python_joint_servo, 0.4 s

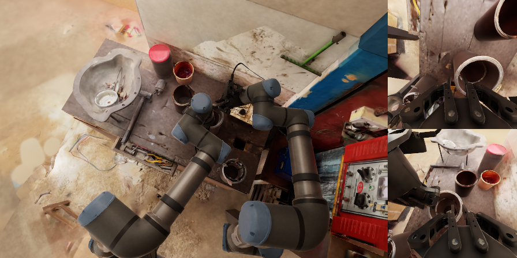R joints 74 -73 90 -109 -52 -86, 661 -189 254, 18 58 -79, 94 -34 -3, 24. L joints 45 -61 73 -106 -97 -116, 567 -130 213, -4 -14 -99, 94 -34 1, 33. Camera 291 -17 1248, 26 -4 -97, -15 -99 0
right.servo_j([1.296, -1.272, 1.579, -1.897, -0.912, -1.498])
right.gripper.move(0.024)
left.servo_j([0.778, -1.064, 1.274, -1.844, -1.691, -2.031])
left.gripper.move(0.033)

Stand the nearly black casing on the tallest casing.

right.servo_j([1.324, -1.237, 1.536, -1.915, -0.929, -1.456])
left.servo_j([0.809, -1.071, 1.232, -1.802, -1.711, -1.990])
